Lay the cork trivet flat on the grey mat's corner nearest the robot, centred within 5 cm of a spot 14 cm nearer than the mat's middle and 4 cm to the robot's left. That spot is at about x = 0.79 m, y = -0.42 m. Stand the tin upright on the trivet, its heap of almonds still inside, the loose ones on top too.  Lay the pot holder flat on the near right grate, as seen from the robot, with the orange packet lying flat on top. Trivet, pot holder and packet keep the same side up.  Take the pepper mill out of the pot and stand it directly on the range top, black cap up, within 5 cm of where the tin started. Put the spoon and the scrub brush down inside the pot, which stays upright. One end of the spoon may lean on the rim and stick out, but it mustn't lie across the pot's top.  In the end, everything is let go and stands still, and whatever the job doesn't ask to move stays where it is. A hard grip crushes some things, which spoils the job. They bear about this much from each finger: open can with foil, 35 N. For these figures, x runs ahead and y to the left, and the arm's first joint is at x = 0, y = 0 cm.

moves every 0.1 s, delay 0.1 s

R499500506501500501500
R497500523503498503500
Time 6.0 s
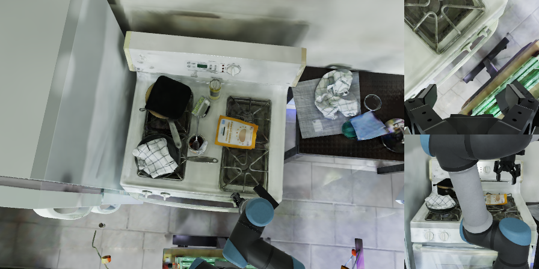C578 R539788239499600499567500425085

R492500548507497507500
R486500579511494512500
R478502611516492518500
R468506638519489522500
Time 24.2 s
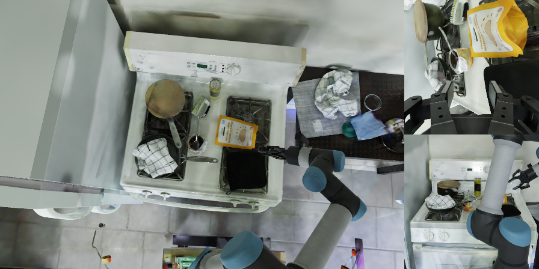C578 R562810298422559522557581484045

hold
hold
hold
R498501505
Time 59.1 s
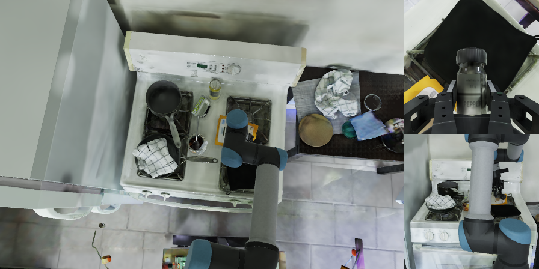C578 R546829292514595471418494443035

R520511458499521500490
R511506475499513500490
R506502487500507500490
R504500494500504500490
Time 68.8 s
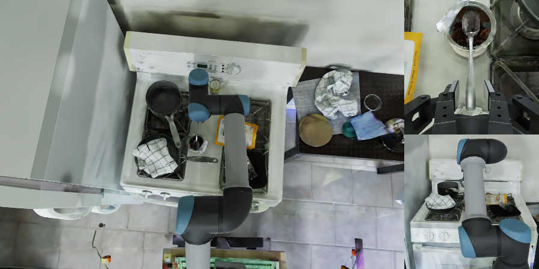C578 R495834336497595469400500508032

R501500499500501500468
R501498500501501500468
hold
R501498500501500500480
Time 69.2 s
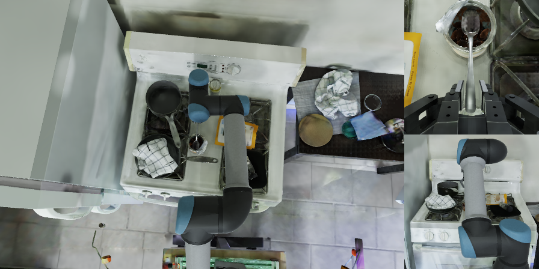C578 R495835336497595469400500509012

R501498500500500500487
R501498500500500500487
R501498500500500500487
hold
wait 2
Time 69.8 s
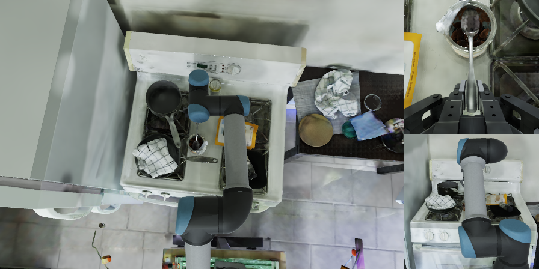C578 R495834336497595469400500509012

hold
R500492507
R501485513
R501465514
R501448513
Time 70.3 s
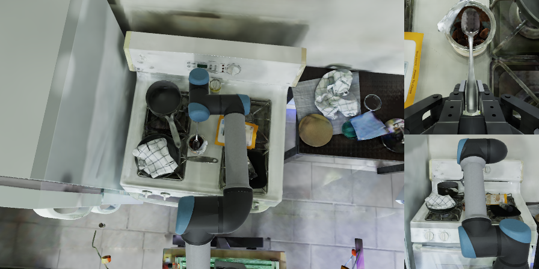C578 R495832337497595469400500509012

R494438516504502499490
R486434519508504499490
R480433522512506498490
R474433525515507498490
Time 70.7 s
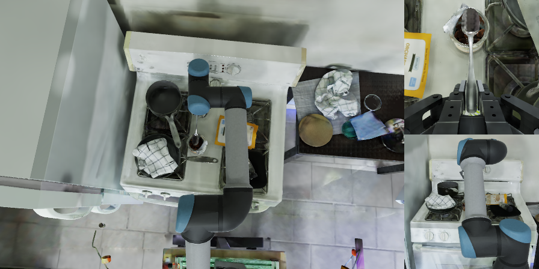C578 R494816342497596473401500511012

R471432526516507498490
R469431526517507498490
R468431527518507498490
R468430527518507498490
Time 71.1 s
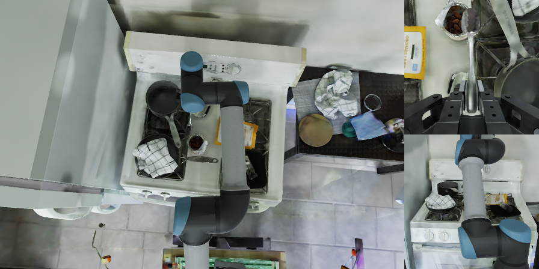C578 R488799349498599487401500517012

R474448520514506498490
R481466513509504499490
R488483507505502499490
R492494503
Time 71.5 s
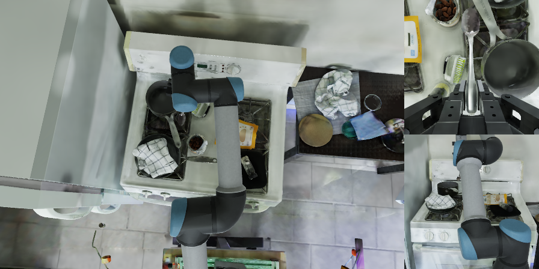C578 R482786353499600498402499521012

R495500502
R496503501
R497504501
R498504500
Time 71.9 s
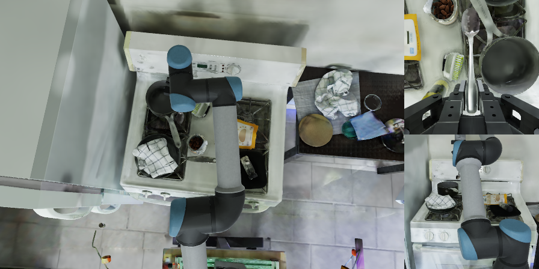C578 R482785354499600499402499522012

R499503500
R500502500
hold
hold
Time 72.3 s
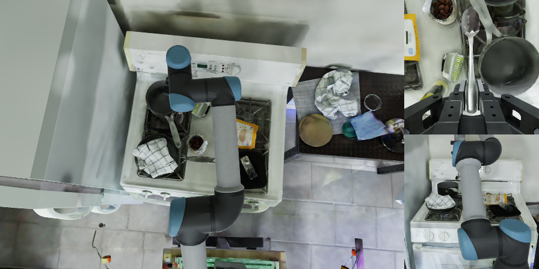C578 R481786354499600499402499521012

hold
R500503501499509501490
R500507502499517502490
R500510504498525503490
R500512505498530503490
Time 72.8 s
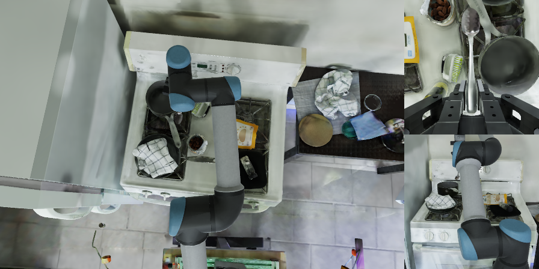C578 R481787354499600499404499527012

R501514506497533503490
R501515507497534503490
R501515507497535503490
R501514507498535504490
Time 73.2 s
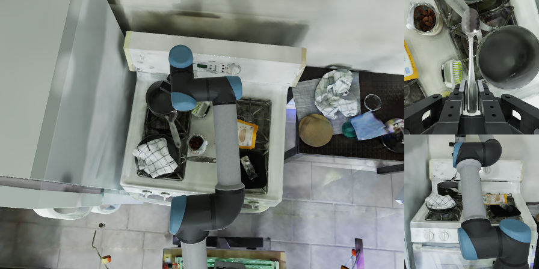C578 R480790355496600497414498551012

R501514508498535504490
R502514508498535504490
R502513507498535503490
R502512507498534503490
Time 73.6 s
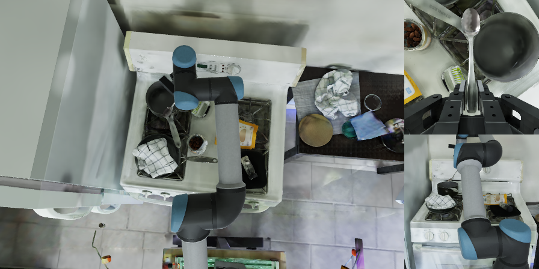C578 R480795356491600496435497576012

R502509505499527502490
R502507505499525502490
R502506505499524502490
R502504505499522502490
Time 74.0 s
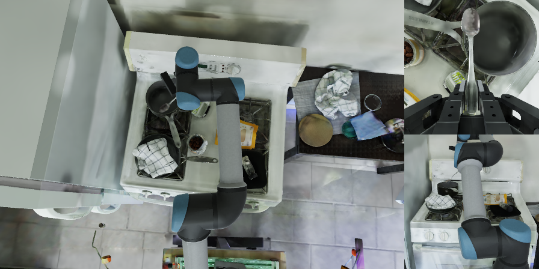C578 R480798358489599497454498589012

R502504505499522502490
R502504504499521502490
R502503504500519502490
R502503504500518502490
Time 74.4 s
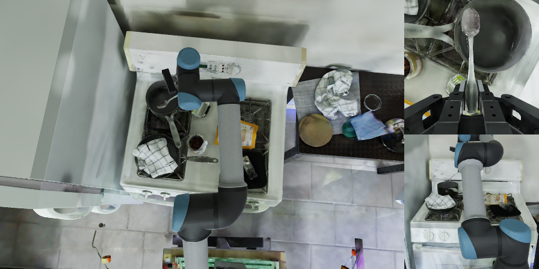C578 R480801358487599497470499596012

R502502504500516502490
R502501504500515502490
R502500503500514502490
R502500503500513501490
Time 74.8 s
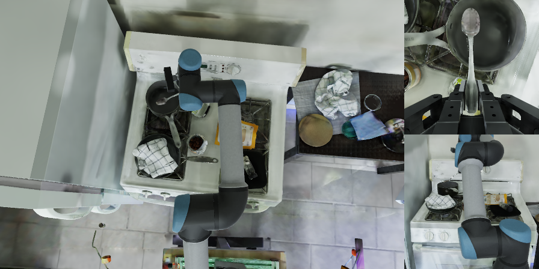C578 R480802359485599498483499599012

R502499503500512501490
R502499503500511501490
R502498502500509501490
R502498502500508501490
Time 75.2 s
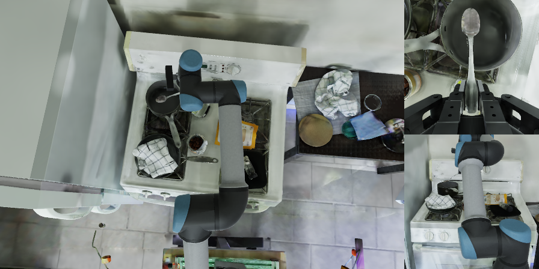C578 R480803360485599499492500600012

R502498502501508501490
R502498503501508501490
R503498503501509501490
R503498503500509501490
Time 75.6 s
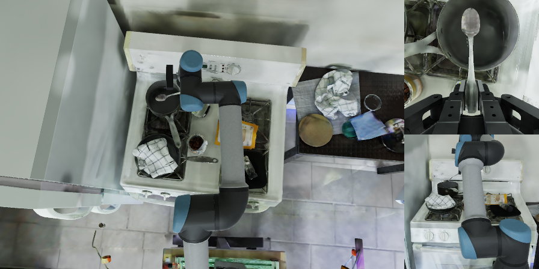C578 R479804360484599500498500600012

R503498503500510501490
R502499502500510501490
R502499502500509501490
R502498502501507501490
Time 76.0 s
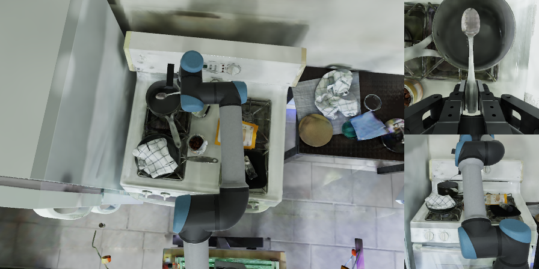C578 R480805360483599500505501600012

R502497502501504501490
R503496502
R503495501
R503495501
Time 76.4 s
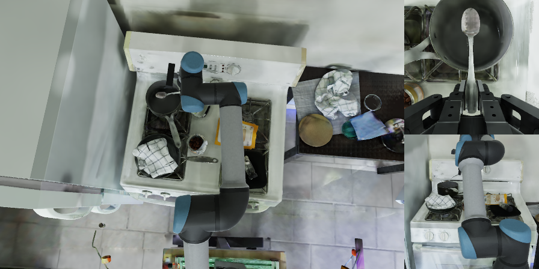C578 R479806361483598501509501600012

R502495501
R502496501
R501498500
hold
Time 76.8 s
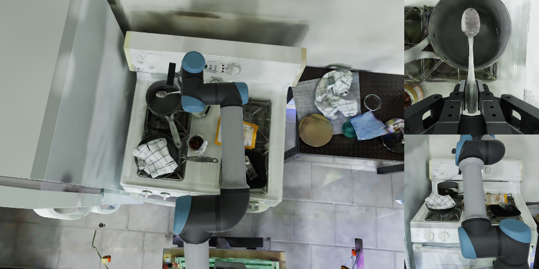C578 R480804361482598502510500600012

hold
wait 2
R497506500499500498490
R495512501499500496490
R492517501499500494490
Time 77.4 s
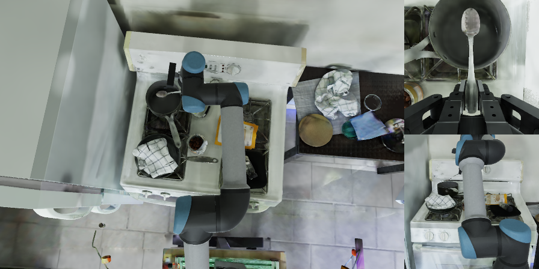C578 R480804361483599502510500599012

R490521501499500493490
R488524501499500493490
R488525501499500492490
R489521501499500494490
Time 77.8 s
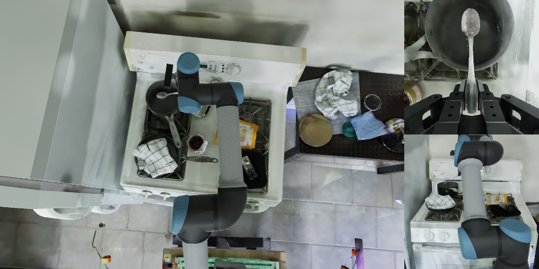C578 R479809361489599501510500599012

R490522501499500494490
R490523501499500494490
R490524501499500493490
R490526501499500493490
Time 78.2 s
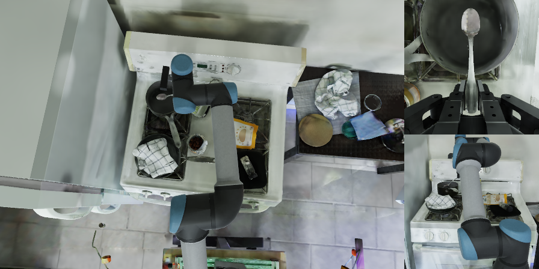C578 R477813361493600501511500599012

R491526501499500493490
R492525501499500493490
R494525501499499494490
R495522501499499495490
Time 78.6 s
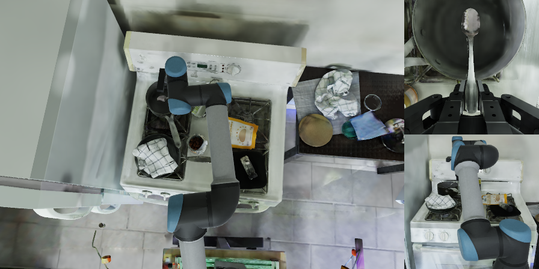C578 R475818361499600500511500599012

R496520501499499496490
R497516500499500497490
R497513500
R497510500500500498518
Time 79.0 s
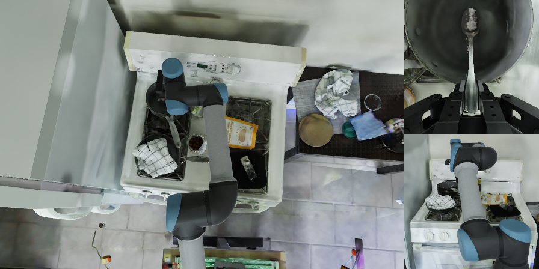C578 R475822361503600500510500599012

R497508499500500499518
R497507499500500499518
R497506499499500499518
R497504499499500500512
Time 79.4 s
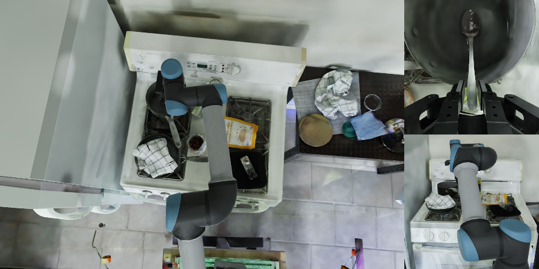C578 R475823361503600500511500599030

R498503499
R498503499
R499502500
hold
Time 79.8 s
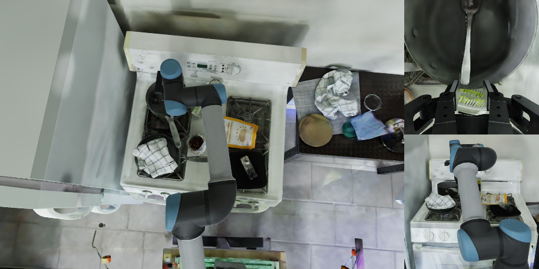C578 R475824361504600499511500599030

hold
hold
hold
R501479500
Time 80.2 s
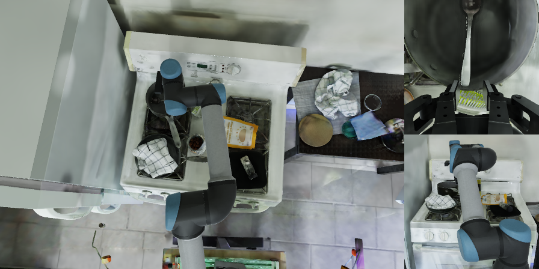C578 R474824361503600499511501599030

R501459500
R505465499502494498506
R509477497503489497506
R512491496504486496506
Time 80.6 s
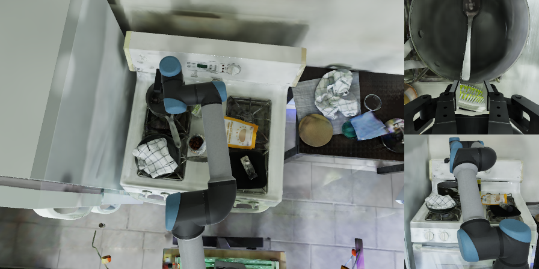C578 R475817361504600499508500600030

R515501495505483496512
R517507495505481495507
R517509495505481495506
R518510495505480495512
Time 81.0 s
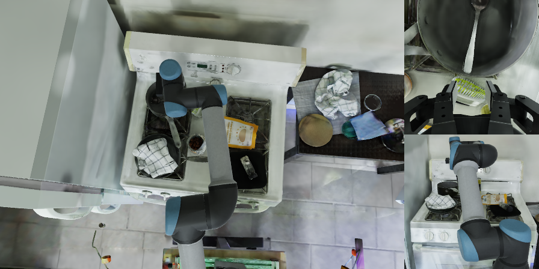C578 R477819360507600504494497600041

R519511495505480495508
R519510495505481495506
R519510495506480495512
R520511495506480495507
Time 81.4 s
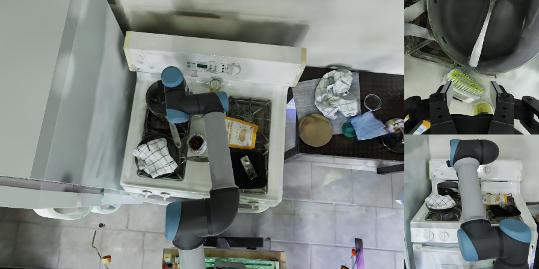C578 R481822359510599508479494598047

R519510495506481495506
R520511495506481495512
R520511495506480495507
R519510495505481495506
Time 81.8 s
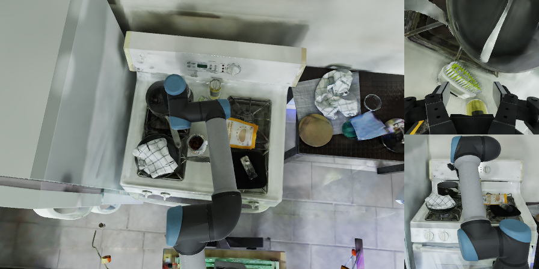C578 R485826358512598515461491592054

R519511495505480495512
R520511495505480495507
R519510495505481495506
R519510495505482495512
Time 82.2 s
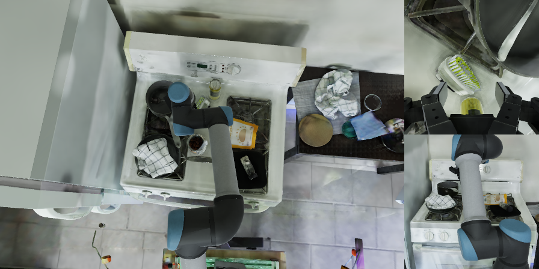C578 R489829356513597520446490583065

R518509496505483495508
R517508496505484495506
R515507496505485496506
R514506497505486496508
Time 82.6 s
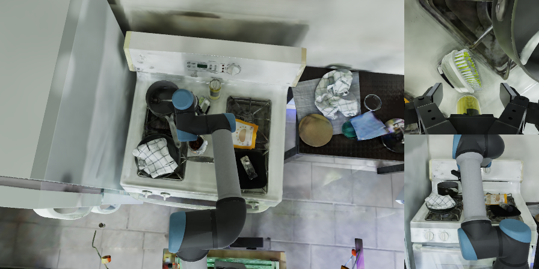C578 R492833355513596526434489574073

R513505497504488497506
R513505497504489497506
R512504497503490497507
R511503497503491497500
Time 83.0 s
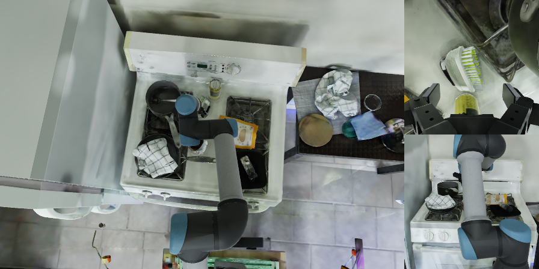C578 R495835355512595530426489567079

R510502498503492498500
R509501498502493498500
R508501499502494499506
R508500499502494499506
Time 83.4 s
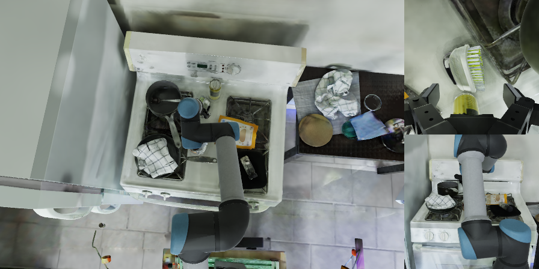C578 R496836354512594532422489561079

R507500499502495499506
R507500499502495499506
R507500499502496499500
R506499499502496499500
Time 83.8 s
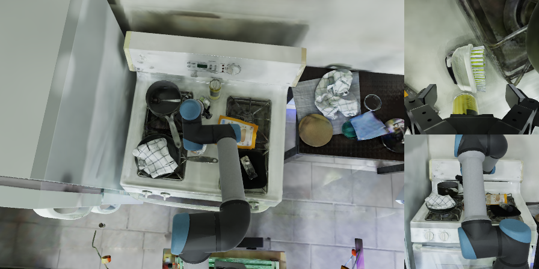C578 R497837354511594533419489558085

R506499499502496499500
R506499499502496499500
R506499499502496499500
R506499499502497499500
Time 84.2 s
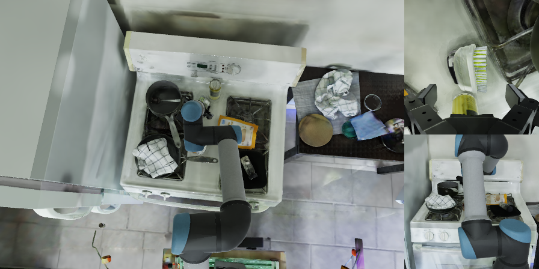C578 R498838354511593534417489555085

R506499499502497499500
R506499499502497499500
R506498499502497499500
R506498499502497499500
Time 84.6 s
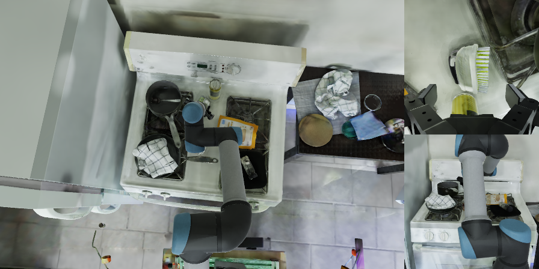C578 R498839353510593536415489552085

R506498499501497499500
R505498499
R504497499
R504497499
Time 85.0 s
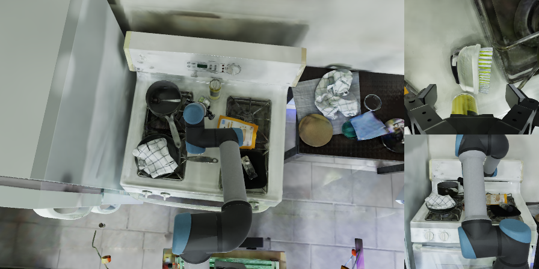C578 R499839353510593536414490550085

R503496500
R503496500
R502497500
R502498500
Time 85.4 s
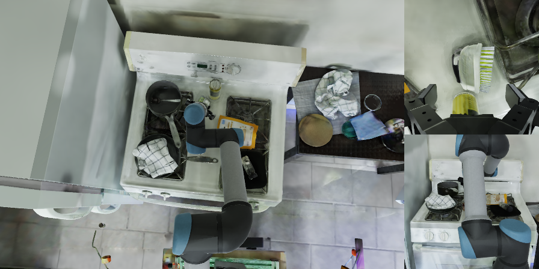C578 R500838353510592537414490550085

hold
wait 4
R499507502
R499512504
R499518505
